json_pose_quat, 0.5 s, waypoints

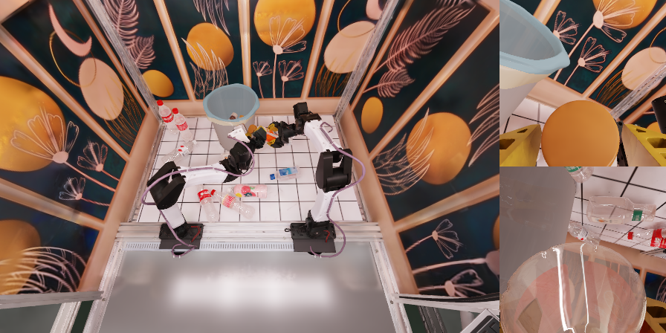R 392 -111 220, 14 82 -55, -96 -1 -27, 56. L 372 -46 293, 96 -28 2, -24 -74 63, 61. Camera -211 -42 954, 51 3 -86, 0 -100 -3
{"right": {"position": [0.392, -0.111, 0.220], "rotation": [0.409, -0.667, 0.574, 0.243], "gripper": 0.056}, "left": {"position": [0.372, -0.046, 0.293], "rotation": [0.335, 0.685, 0.137, 0.633], "gripper": 0.061}}

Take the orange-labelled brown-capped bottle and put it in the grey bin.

{"right": {"gripper": 0.050}, "left": {"position": [0.372, -0.042, 0.301], "rotation": [0.343, 0.672, 0.151, 0.638], "gripper": 0.040}}
